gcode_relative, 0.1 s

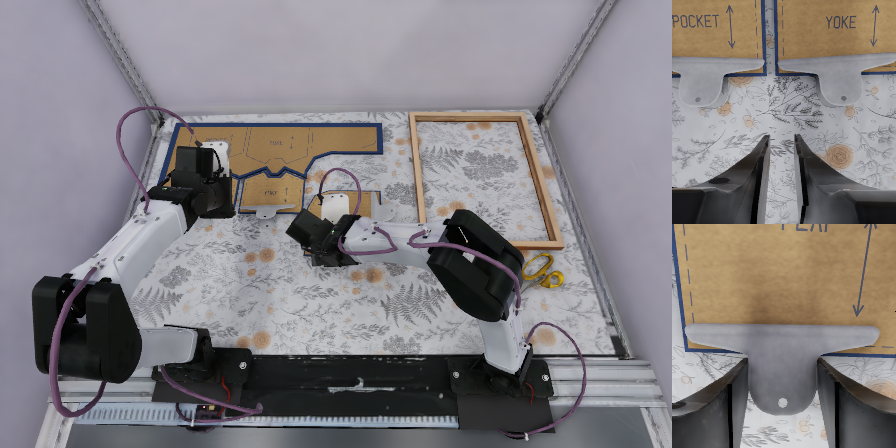R 258 38 25, 55 2 -84, 7 -100 2, 51. L 326 286 117, 63 0 -78, 1 -100 0, 17. Camera -126 1 855, 49 4 -87, 4 -100 -2

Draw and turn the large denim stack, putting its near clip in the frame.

T1 G91 G1 X-16.2 Y-2.5 Z-0.1 A0.0 B0.1 C1.1 S10.0
T2 G91 G1 X0.0 Y0.0 Z0.0 A0.0 B0.0 C0.0 S16.1
